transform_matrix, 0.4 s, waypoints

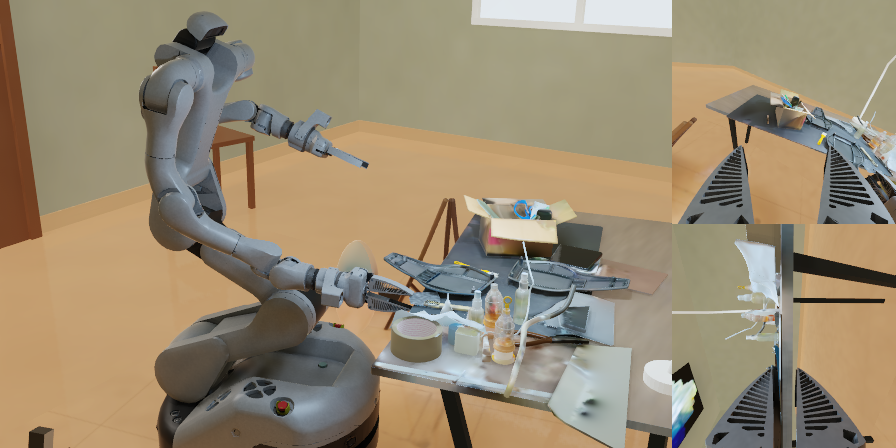R 467 -179 -6, 100 -6 -6, -6 0 -100, 31. L 217 261 209, 93 0 -35, 12 -95 29, 119. Base. Camera 836 -1864 824, -29 89 -34, 95 31 0
right matrix: -0.058 -0.057 0.997 0.467 -0.998 -0.002 -0.058 -0.179 0.005 -0.998 -0.056 -0.006; gripper: 0.031
left matrix: 0.335 0.116 0.935 0.217 0.315 -0.949 0.005 0.261 0.888 0.293 -0.355 0.209; gripper: 0.119
base: 0.000 0.000 0.000

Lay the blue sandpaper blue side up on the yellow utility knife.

right matrix: -0.054 0.146 0.988 0.470 -0.999 -0.013 -0.053 -0.177 0.005 -0.989 0.146 0.004; gripper: 0.011
left matrix: 0.335 0.116 0.935 0.217 0.315 -0.949 0.005 0.261 0.888 0.293 -0.354 0.209
